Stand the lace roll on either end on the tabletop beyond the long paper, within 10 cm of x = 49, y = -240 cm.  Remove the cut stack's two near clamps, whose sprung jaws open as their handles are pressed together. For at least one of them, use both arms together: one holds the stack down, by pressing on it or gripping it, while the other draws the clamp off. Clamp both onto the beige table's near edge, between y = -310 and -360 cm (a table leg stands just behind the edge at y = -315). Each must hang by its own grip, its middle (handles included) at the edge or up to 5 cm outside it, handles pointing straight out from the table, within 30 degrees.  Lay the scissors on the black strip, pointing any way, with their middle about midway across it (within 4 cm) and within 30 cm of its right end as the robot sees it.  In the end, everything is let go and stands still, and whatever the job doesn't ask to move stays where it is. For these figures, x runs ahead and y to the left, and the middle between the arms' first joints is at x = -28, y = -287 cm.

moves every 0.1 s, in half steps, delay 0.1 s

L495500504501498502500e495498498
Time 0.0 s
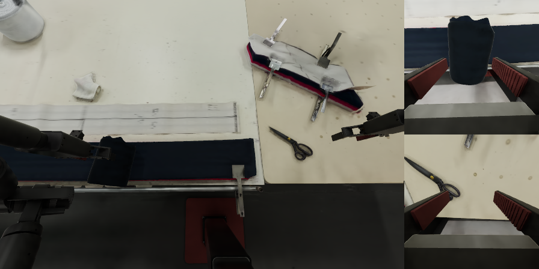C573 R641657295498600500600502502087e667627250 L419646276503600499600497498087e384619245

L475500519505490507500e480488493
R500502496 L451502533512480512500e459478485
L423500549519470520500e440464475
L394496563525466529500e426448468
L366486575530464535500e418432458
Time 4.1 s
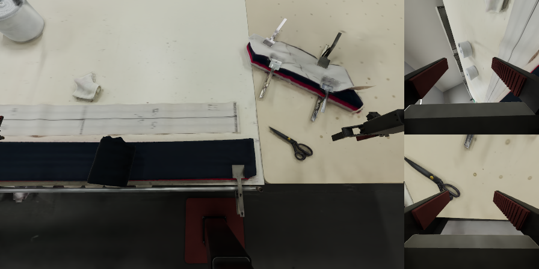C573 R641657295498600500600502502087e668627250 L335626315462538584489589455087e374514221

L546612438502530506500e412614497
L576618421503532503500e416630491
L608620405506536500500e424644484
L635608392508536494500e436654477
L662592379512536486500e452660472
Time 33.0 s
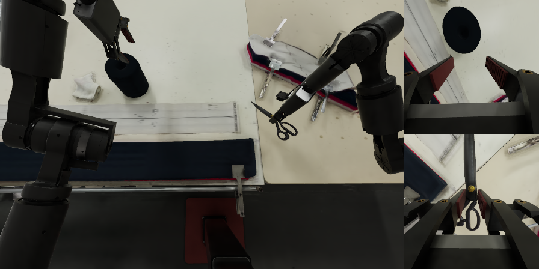C573 R574661315499600498566502575026e626605268 L439625368498597524524477594067e430576277

R269550392493486505490e365470467
R279548375498484501490e361464456
R305544369503486497490e367458445
R345538382508488494490e386458443
R389530410508490494490e414464449
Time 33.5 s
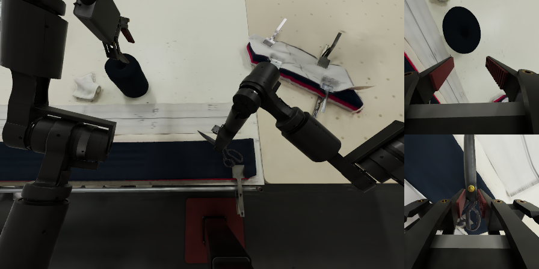C573 R520674288498600497559504581026e595598259 L439625368498597524524477594067e430576277

R438520445507494497490e449478465
R476506478e481492486
R496500495
hold
hold
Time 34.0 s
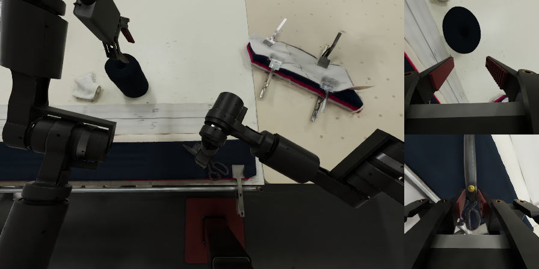C573 R509678278500600501556499583026e585594253 L439625368498597524524477594067e430576277

hold
R500502500
R500504500
R500504500
R500506500
R500506500
R500506500
R501506502e500488504
R500506500e500488504
R500504500
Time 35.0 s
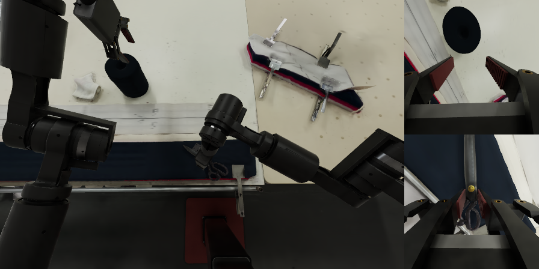C573 R509680278500600501556499583026e585594253 L439625368498597524524477594067e430576277

R501504502
R500506500
R500506500
R500506500
R500506500
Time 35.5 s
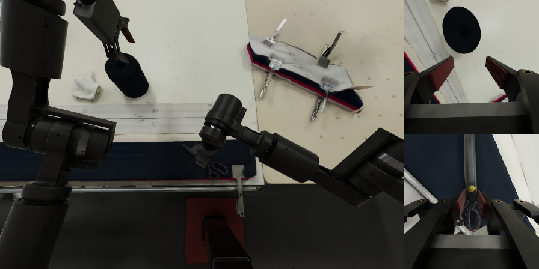C573 R508680278500600501556499583026e585593253 L439625368498597524524477594067e430576277

R500506500
R500504500
hold
R500504500e500490504
R500506500e500490504
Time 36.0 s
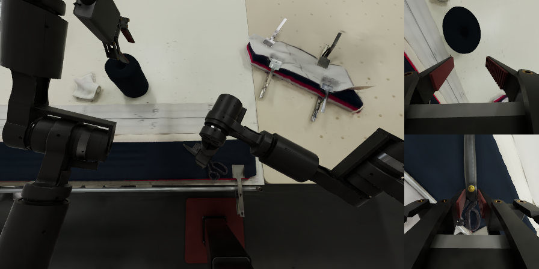C573 R509681278500600501556499583026e585593253 L439625368498597524524477594067e430576277

R501506502
R500500500
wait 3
R500502500500500500519
R500502500500500500519
R501502502500500500517
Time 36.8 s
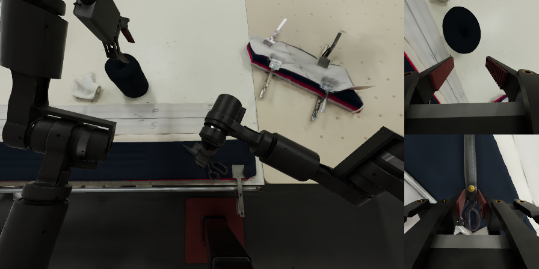C573 R509681278500600501556499583032e585592254 L439625368498597524524477594067e430576277

R500502500500500500505
hold
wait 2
R505460502500502500500
R508422503
R538418519498516501500
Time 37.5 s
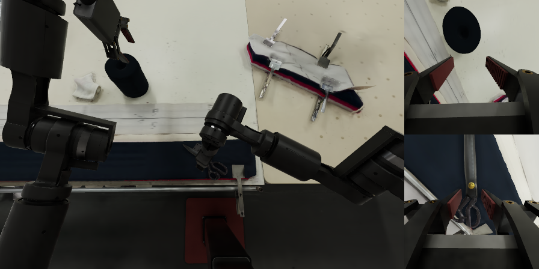C573 R510677278501600501557499582043e587591255 L439625368498597524524477594067e430576277

R569428532496532500500
R587436542495536498500
R587440542497536497500
R587438542497536499500
R587438542496536500500
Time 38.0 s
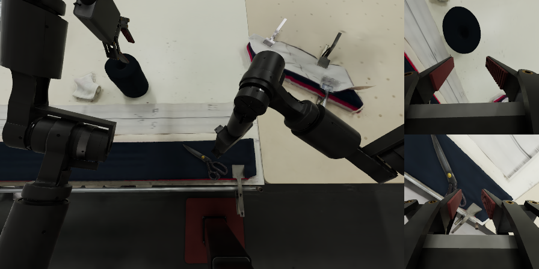C573 R527658286501600497578501562043e600588265 L439625368498597524524477594067e430576277

R586440540496536500500
R586440540496536500500
R588440539495536498500
R588440539495538498500
R586438540496538500500
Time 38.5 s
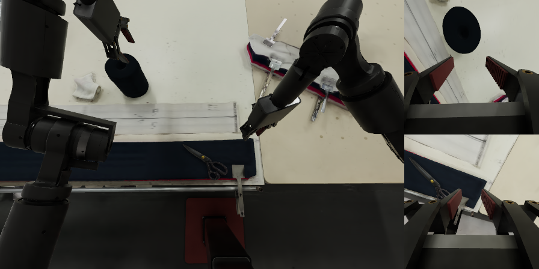C573 R550643295500600492595503531043e615584272 L439625368498597524524477594067e430576277

R586438540496536500500
R551464524497520499500
R514490507
hold
hold
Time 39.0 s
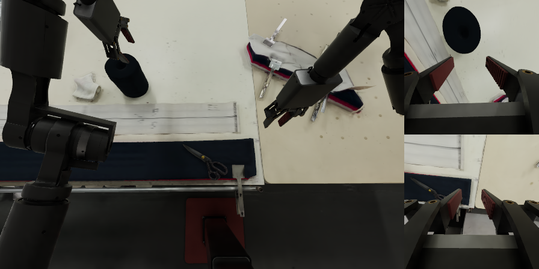C573 R563633301499599489599503511043e626581275 L439625368498597524524477594067e430576277

hold
R529518533499510503500e523510503
R619564609492536506500e578534505
R746620671487564505500e636552500
R689588610491548499500e598536496
R738594583493550494500e605528487
R807610578494552492500e625528478
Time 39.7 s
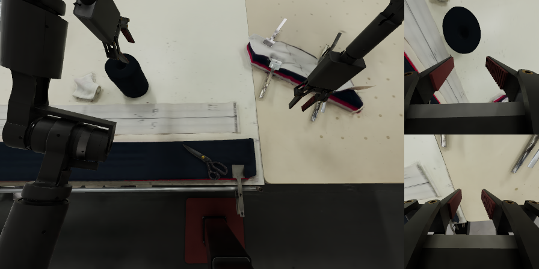C573 R601651327491599486598505479043e645588275 L439625368498597524524477594067e430576277

R718570540494538492500e584514483
R622536506498520494500e547506487
R558516504499508498500e523504493
R528506499
hold
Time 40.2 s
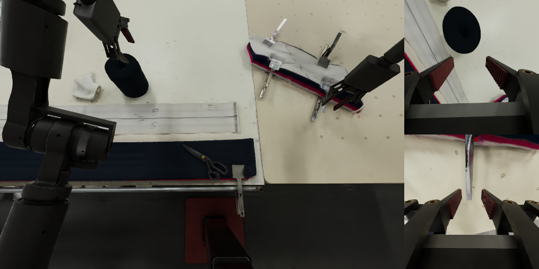C573 R643665334493599484590499457043e661591272 L439625368498597524524477594067e430576277

hold
hold
R494518496500502500500e504516494
R482550484500506500500e508544484
R480556478e511550480
R490532487e506526489
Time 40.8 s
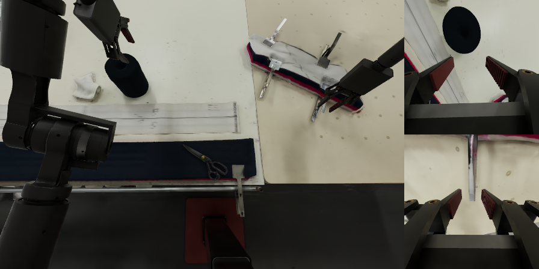C573 R640671333493599485589500454043e661595271 L439625368498597524524477594067e430576277

R498510496
hold
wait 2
L503504507501502502500e504500500
L512514523508508508500e513510499
L527526543514514514500e520526496
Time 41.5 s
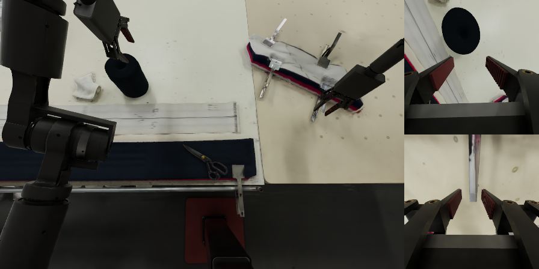C573 R639674332493598484589499455043e662598269 L439626369497597526525476594067e431577277

L547544561519522520500e532540493
L568552571523530525500e541552489
L597560577529540529500e547564483
L629566572531548528500e548576476
L663570558531556528500e552578468
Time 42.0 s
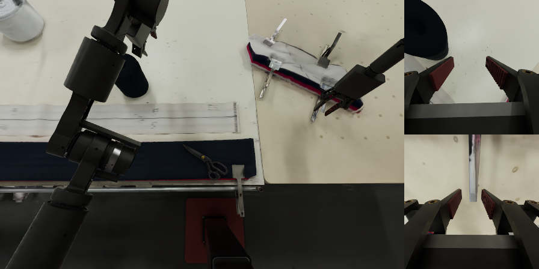C573 R639674332493598484589499455043e662598269 L456637387488587549555465576067e440589274

L698574535533562527500e553582461
L732578506531566524500e552584453
L752578471530570520500e551580446
L764572436528570515500e545578442
L763568404525568509500e542570439
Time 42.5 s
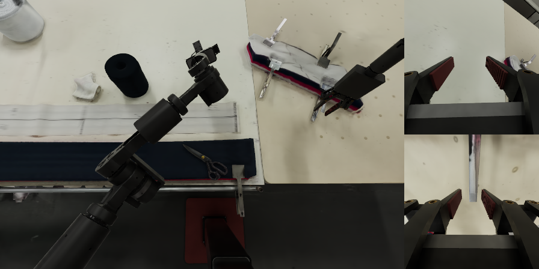C573 R639674332493598484589499455043e662598269 L513655390509567574592466519067e453609263

L743558382521564504500e536562442
L715546372518556501500e532552446
L675532378514546498500e526538453
L631522398511534500500e520528464
L575514436504520500500e513514479
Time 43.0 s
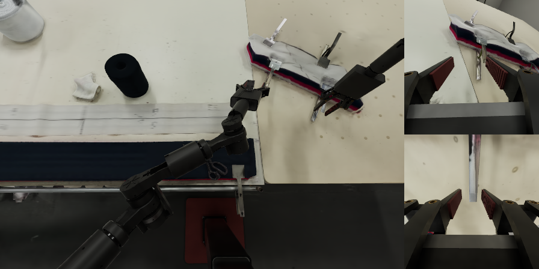C573 R639674332493598484589499455043e662598269 L568666361545554571589470466067e461622250

L529506475502508499500e505506491
L507500495
hold
hold
hold
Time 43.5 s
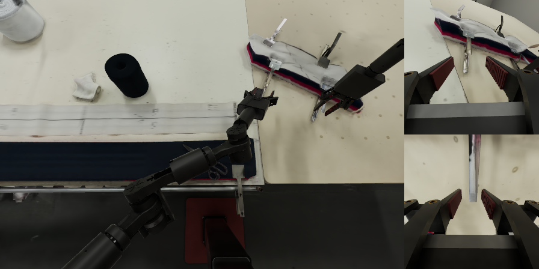C573 R639674332493598484589499455043e662598269 L575667355550552569587470460067e463623247

L503502503e505496502
L510508513e517486504
L518512523e532474504
L525512529e545462505
L523514534e550456505
L520508533e551452503
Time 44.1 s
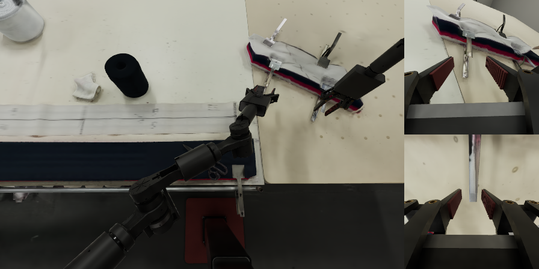C573 R639674332493598484589499455043e662598269 L578670361550552569587470460067e468618248

L512504530e548456500
L507500523e536464498
L504498514e526476496
L501496508e514492496
hold
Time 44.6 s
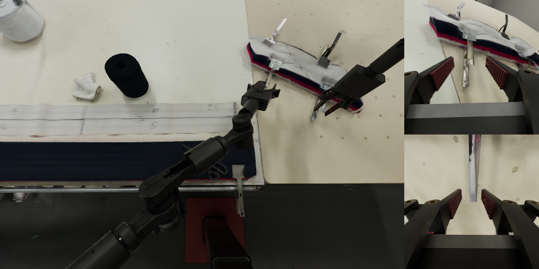C573 R639674332493598484589499455043e662598269 L581671366550552569587470460067e477609248

hold
hold
hold
L500498500500498500460
L499500498500498500460
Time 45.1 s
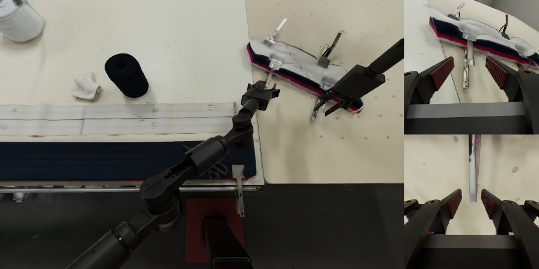C573 R639674332493598484589499455043e662598269 L581671367550552569587470460062e477609248

L500500500500500500460
L500500500500500500463
L502500499500500500483
L498500501500500500486
L500500500500500500486
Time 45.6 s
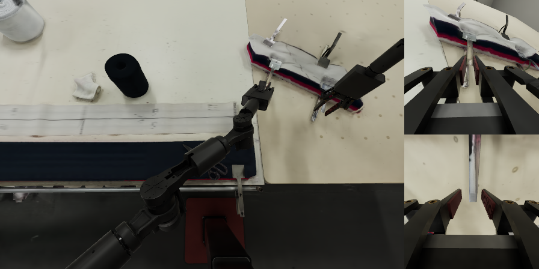C573 R639674332493598484589499455043e662598269 L581671367549552570587470461015e478608248

L498500501500500500486
hold
hold
hold
hold
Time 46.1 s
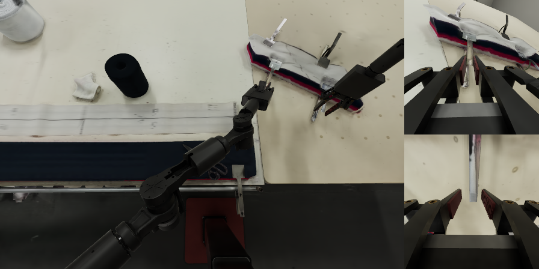C573 R639674332493598484589499455043e662598269 L581671366549552570587470461015e477609249

L502490499e495498504
L500468500e483498516
L500464500e479500517
L499476503e490498508
L501490502
L503496501
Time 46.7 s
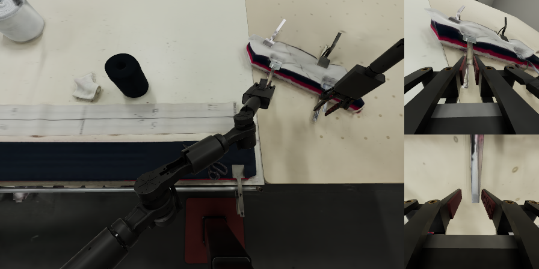C573 R639674332493598484589499455043e662598269 L580667366549553569587470461015e474609251

L503496501
L503496501
L502496499
L500496500
hold
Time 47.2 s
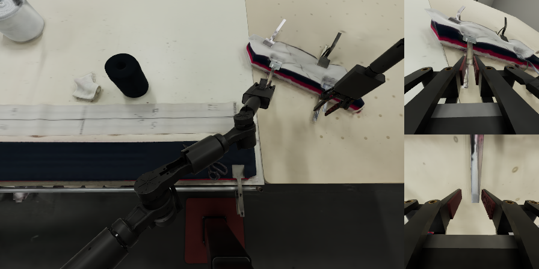C573 R639674332493598484589499455043e662598269 L580667366549553569587470461015e474609251

hold
hold
R500500500500502500460
R500500500500502500460
R500500500500500500469
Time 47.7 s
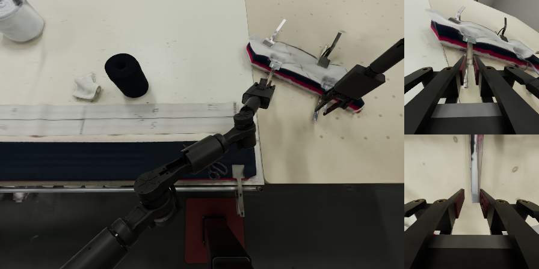C573 R639674332493598484588499453023e662598269 L580667366549553569587470461015e474609251

R500500500500498500485
R500500500500498500485
R500500500500498500485
hold
hold
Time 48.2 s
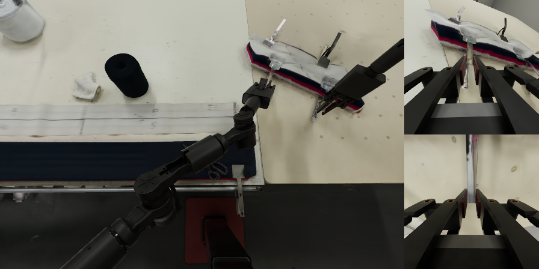C573 R639674331493598484589499454015e663599269 L580667366549553569587470461015e474609251

R500506500513500495490
R499514498525500487490
R500520494531498485490
R501520491528498484490
R501512493516498491490
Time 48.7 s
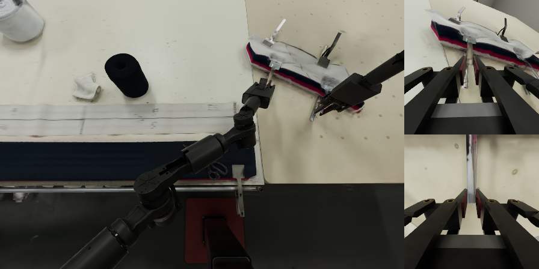C573 R638676332501600502588500453015e670607262 L580667366549553569587470461015e474609251

R502512495514498492490
R500512496520500490490
R500512496518500490490
R499508492508498494490
R498504490
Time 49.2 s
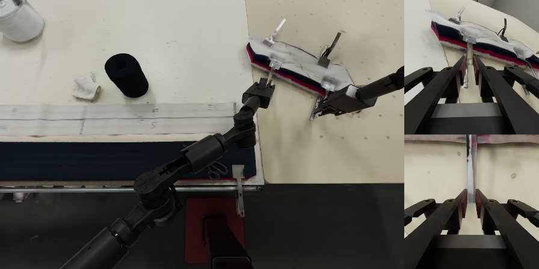C573 R638677332509598517588500453015e676613256 L580667366549553570587470461015e474609251

R495502489
R495502489
R495502489
R496502491
R499502492
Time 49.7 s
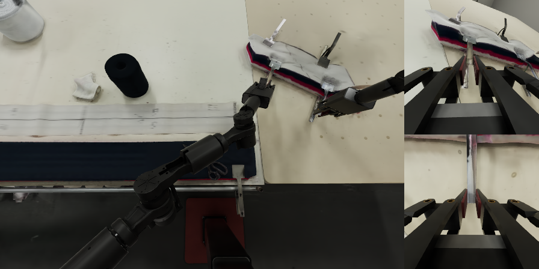C573 R638677331509598519589500455015e677614255 L580667367549553570587470461015e474609251

R499502492
R496502491
R496504491
R499502492
R499502492
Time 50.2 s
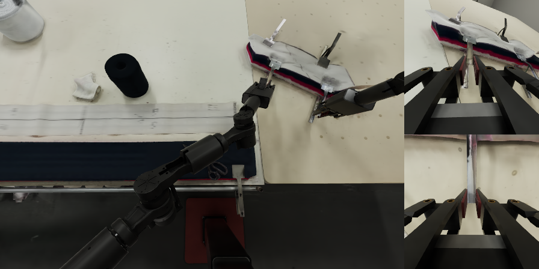C573 R637677330509598519589500455015e677614254 L580667367549553570587470461015e474609251

R498504490
R499502492
R499502492
R498504490
R496502491
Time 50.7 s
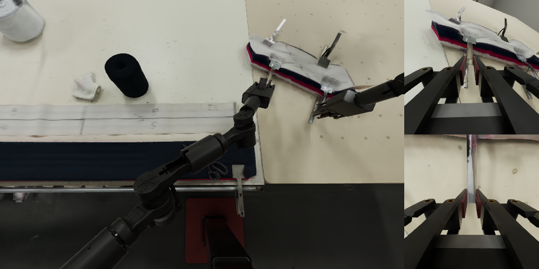C573 R636677329509598519589500455015e677614254 L580667367549553570587470461015e474609251

R499502492
R499504492
R500504494
R500502496
R500502496
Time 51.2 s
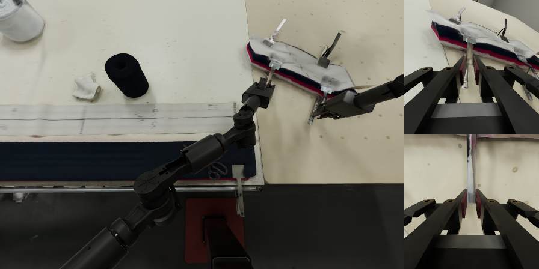C573 R636677328509598519589500455015e677615254 L580667367549553570587470461015e474609251

R500504496
R498502496
R500502496
R500502496
R494502485
R490502476
R488502470
R489504472
R489504472
R488504470
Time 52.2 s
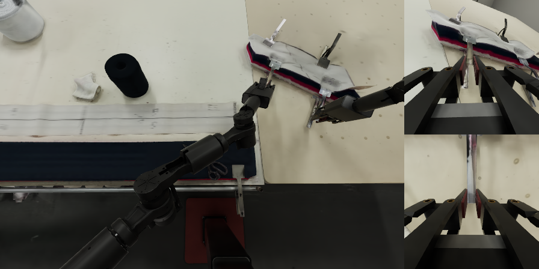C573 R633677323509598519589501455015e677616252 L580667367549553570587470461015e474609251

R488504470
R488504470
R488504470
R489502472
R488478466498496516490
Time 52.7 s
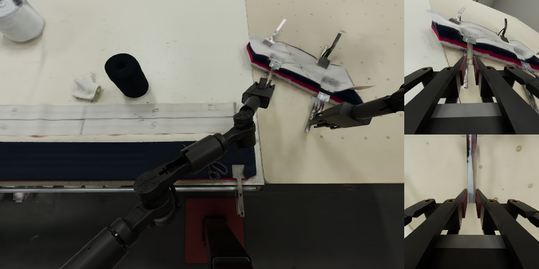C573 R630677317509598519589501455015e679618250 L580667367549553570587470461015e474609251

R490454461500492530490
R495444461499492535490
R497444460499490535490
R496442465500492537490e548510448
R497442462500492537490e536516446
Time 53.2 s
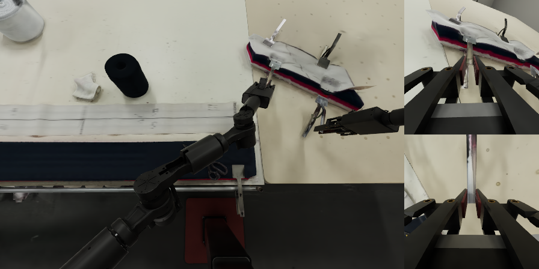C573 R626665306480596517590525464015e688620241 L580667367549553570587470461015e474609251

R500468478500496520490
R502492495
hold
hold
hold
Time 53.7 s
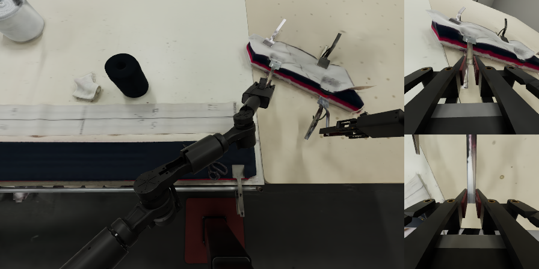C573 R626660302468593516588536468015e693622235 L580667367549553570587470461015e474609251

L501512502e510496494
L502532499e525496483
L499538498e526498480
L497524499e517496489
L496508502
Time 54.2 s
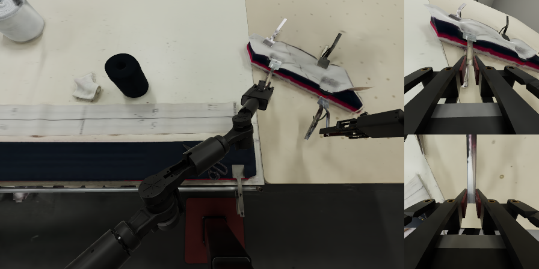C573 R626660302468593516587536467015e693622235 L581671367550552570587469461015e477609249

hold
L497504499
hold
L497504499
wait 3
R503500501e499502498
R503504503498496505490e498506496
R505510502494492511490e495512493
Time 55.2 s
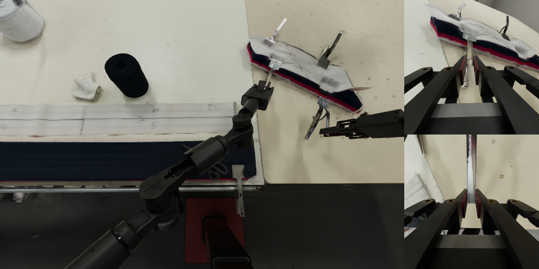C573 R626660302467593516588536468015e692622235 L581671367550552570587469461015e477609249

R508514503490492517490e490516491
R510520504490490522490e487520490
R512522504490488528490e486524486
R512524502490488532490e483526485
R511526500493490535490e482526484
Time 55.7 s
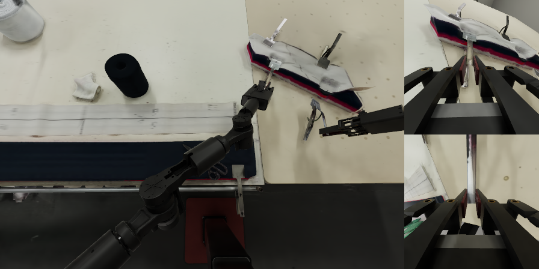C573 R628664303449586504583551476015e689627233 L581671367549552570587469461015e477609249

R512528497496492538490e482528482
R511530495499494539490e482528482
R511528495501496539490e480524484
R510526494504498535490e481522486
R508522494505502533490e483520485
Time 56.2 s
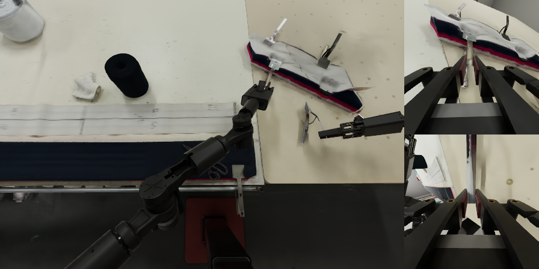C573 R631671303423564499564575483015e685633229 L581671367549552570587470461015e477609249

R507518495504502526490e486516488
R505514496504502520490e490510491
R503510497501502513490e495508493
R501504497e497504497
hold
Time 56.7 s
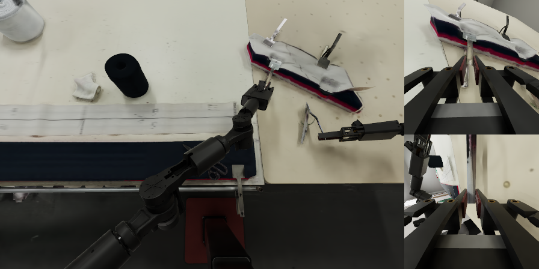C573 R632674302413549502548587488015e682636227 L581671367549552570587470461015e477609249

hold
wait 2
R502500499499502498525
R502500499499502498525
R504500500500500500522
R503498501500498500506
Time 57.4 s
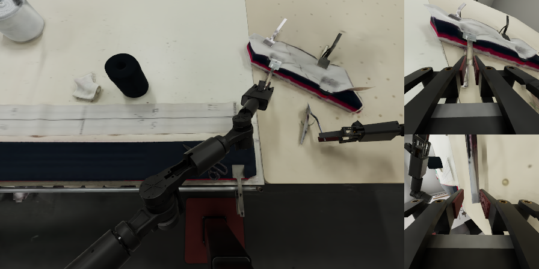C573 R633675301413549502548586485036e682636226 L581671367549552570587470461015e477609249

R522484500
R539472501
R534460514507502497500
R521450526514502492500
R490446543523500488500
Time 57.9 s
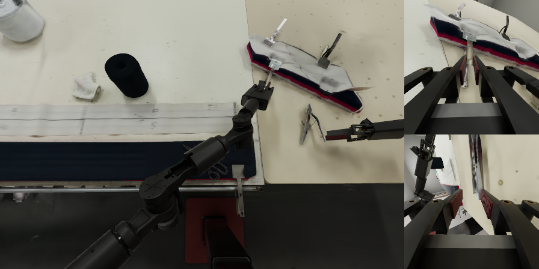C573 R638669303414550503549586487039e685633228 L581671367549552570587470461015e477609249

R461444557528500484500
R450444562530500483500
R447444561532500483500
R445444562532500483500
R445446562530500483500
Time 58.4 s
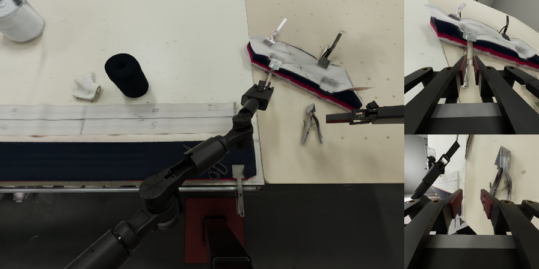C573 R629655317422560517561579507039e683633231 L581671367549552570587470461015e477609249

R469468535518500490500
R490488508506498498500
hold
hold
hold
